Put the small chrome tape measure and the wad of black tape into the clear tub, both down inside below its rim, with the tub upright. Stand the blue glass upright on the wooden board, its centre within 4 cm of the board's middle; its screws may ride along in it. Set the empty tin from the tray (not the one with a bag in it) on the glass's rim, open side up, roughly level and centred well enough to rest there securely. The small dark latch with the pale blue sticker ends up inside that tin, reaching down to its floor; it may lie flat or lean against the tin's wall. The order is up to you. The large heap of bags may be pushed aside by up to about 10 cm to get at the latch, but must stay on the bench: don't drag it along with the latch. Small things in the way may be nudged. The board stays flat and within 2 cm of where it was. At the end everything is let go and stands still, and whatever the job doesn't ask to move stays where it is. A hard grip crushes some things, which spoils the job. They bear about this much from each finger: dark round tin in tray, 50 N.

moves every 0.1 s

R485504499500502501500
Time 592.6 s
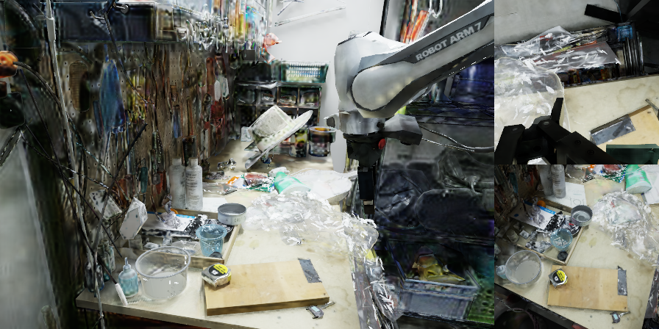C519 R567576414522598501466508406090e623474324

R471508497500505502500
R457511496501507503500
R458511498501506503500
R455511499501507503500
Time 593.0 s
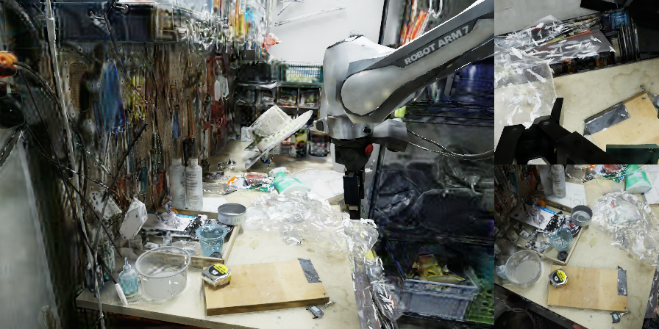C519 R558579411520598501462508408090e620474326

R453511500500508503500
R449511500500509504500
R456509501500508503500
R454510501500508503500
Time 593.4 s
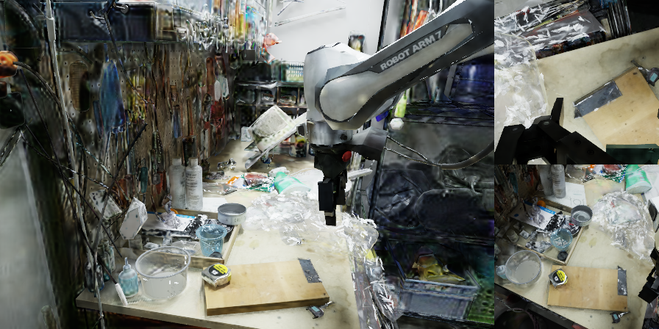C519 R547582410517599500456507410090e614475330

R452511501500508503500
R447511501500509504500
R455509501500507503500
R454510501500508503500
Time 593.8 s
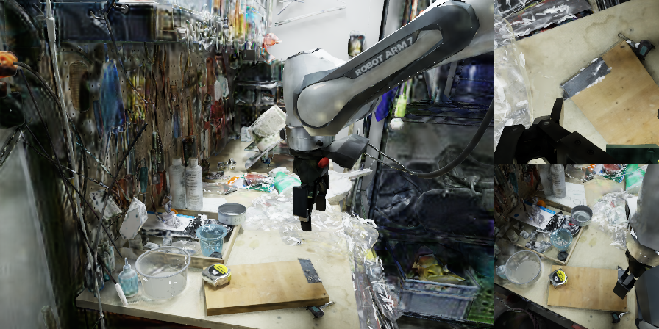C519 R535585409514599500451507413090e607476334

R452511500500508504500
R448512500500509504500
R455510500500508503500
R454511500500508503500
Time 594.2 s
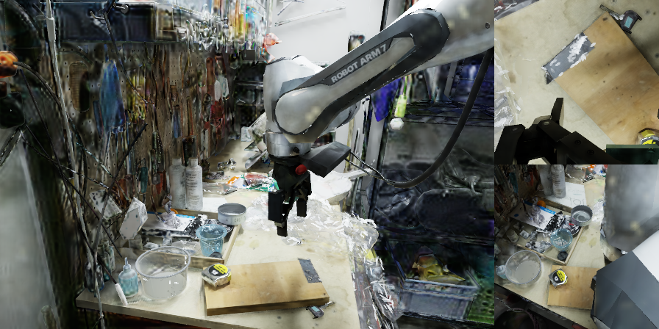C519 R523588408511599499445505417090e601478337

R451511500500508504500
R447512499500509504500
R455510499500508504500
R453511499500508504500
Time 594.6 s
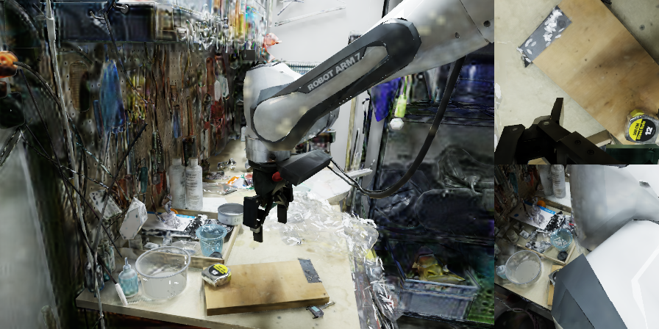C519 R511592407507600499439504421090e595480340

R451511500500508504500
R448511500500509504500
R454510500500507503500
R458510500500507503500
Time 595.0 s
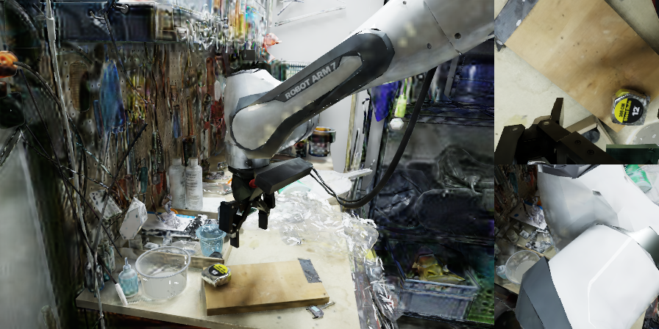C519 R500595406504600500435503424090e588484343

R462509500500506503500
R466507500500506503500
R469505500500505503500
R473504500499505502500
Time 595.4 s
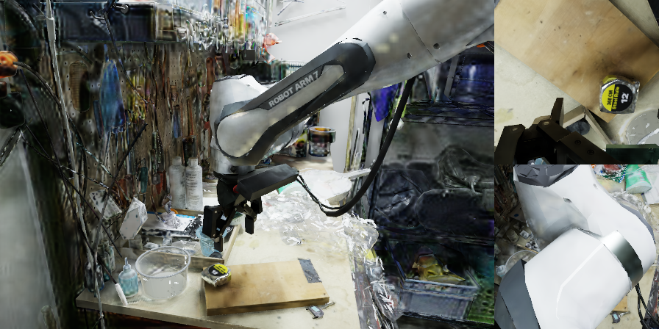C519 R493597406503600500432502427090e584486344

R476503500499504502500
R479503500499504502500
R481503500499504502500
R481502500499504502500
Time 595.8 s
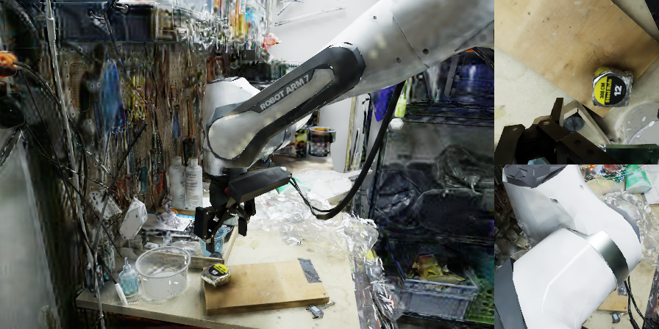C519 R489598406502600500430501429090e582488345

R481502499500503502500
R483502499500503502500
R486501499
R489501500
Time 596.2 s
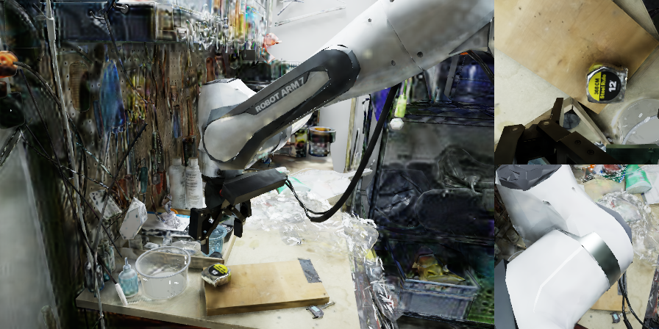C519 R486598405501600501429501430090e580489346

R491500501
R491500501
R492500500
R493500500
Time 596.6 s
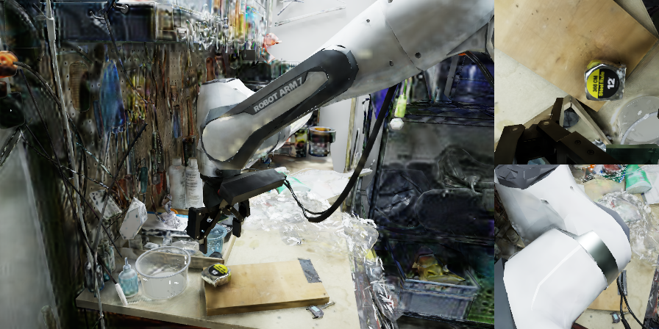C519 R485598405500600501428501430090e580489346

R495500500
R497500500
hold
hold
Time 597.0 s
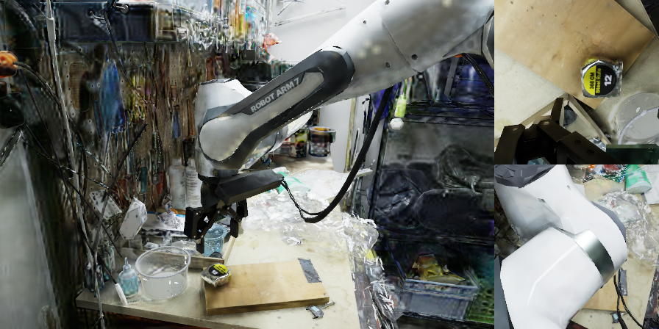C519 R484598406500600500428500431090e579490346

hold
hold
R501515499500500499482
R501527498500501499482
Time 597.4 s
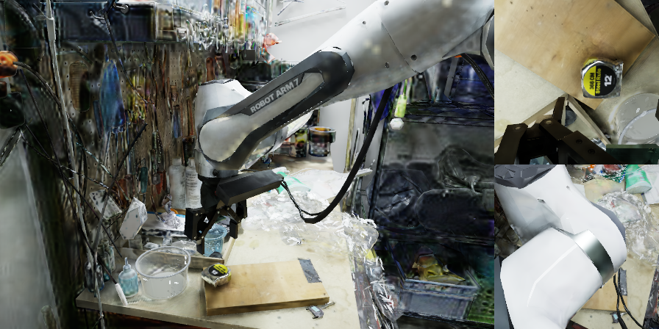C519 R484599405500600500428500431082e579490346

R501535498500501500485
R501530499500501500495
R502527499
R503521499
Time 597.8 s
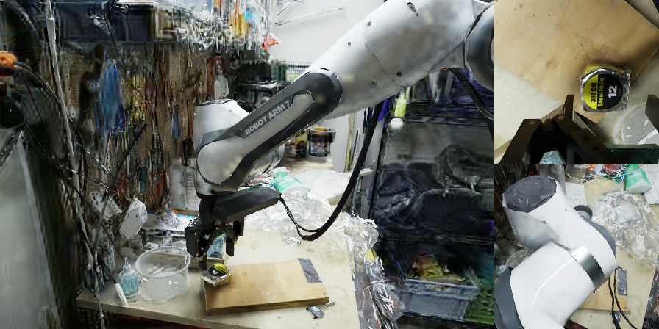C519 R483609405501600500427500432072e576493348

R503518499
R504516498
R504514498
R504513498
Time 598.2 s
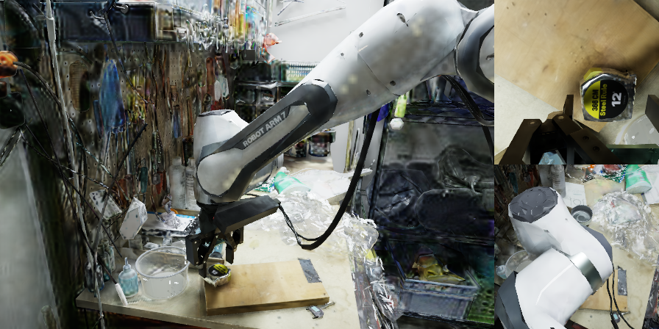C519 R483613405500600500427500432072e574495349

R504511498
R504511498
R504511498
R504508498
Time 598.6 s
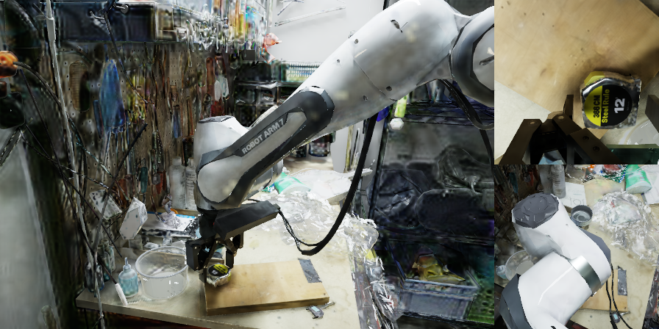C519 R483616405500600500427500432072e573496350

R504506498
R504503498
R504501498
R504501498
R504501498
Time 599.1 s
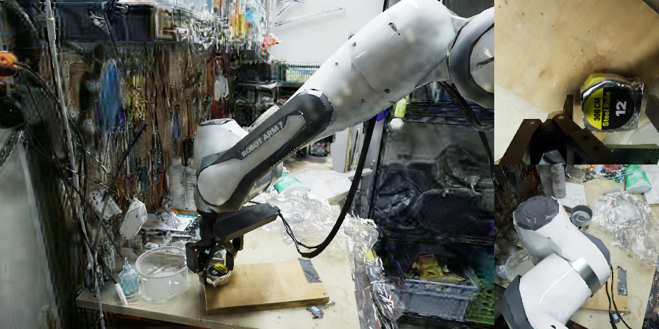C519 R483617405500600500427500432072e573496350

R504500498
R504499498
R503498499
R502497499
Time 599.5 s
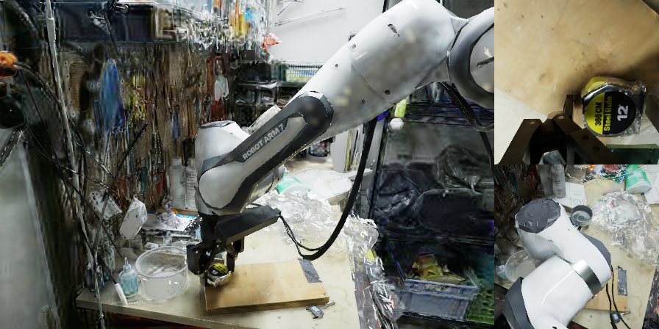C519 R484618405500600500427500432072e573496350

R502496499
R502496499
R502497499
R501498500
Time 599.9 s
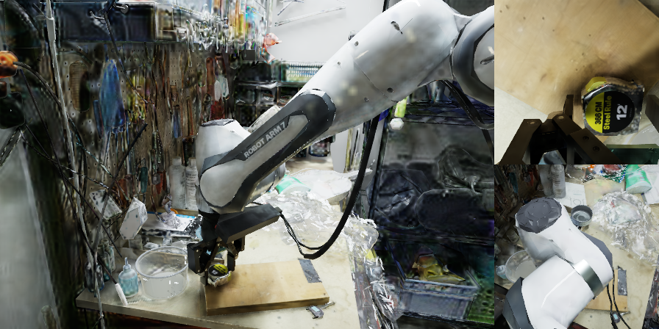C519 R484617405500600500427500432072e573495349

hold
hold
hold
hold
R500501500500500500460
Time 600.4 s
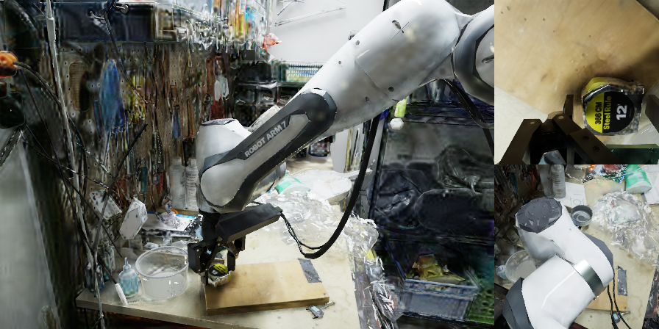C519 R484617405500600500427500432070e574495349

R500501500500500500460
R500501501500500500460
R500501501500500500460
R500501501500500500460
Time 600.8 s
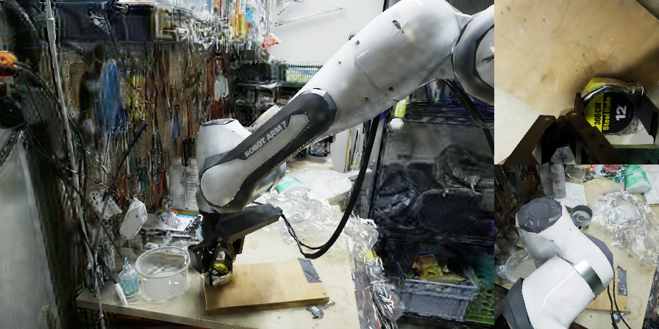C519 R484617405500600500427500432054e574495349

R500501501500500500460
R500501501500500500460
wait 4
R500490501500492501490
R499479501501484502490
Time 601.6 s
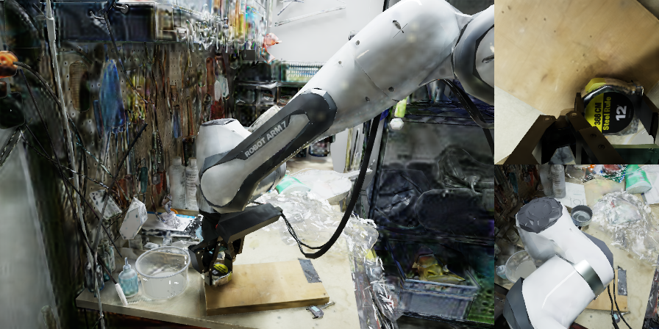C519 R484617405500600500429500430054e574495349

R499468501501478503490
R499458499501475504490
R499454498501473505490
R499453496501472504490
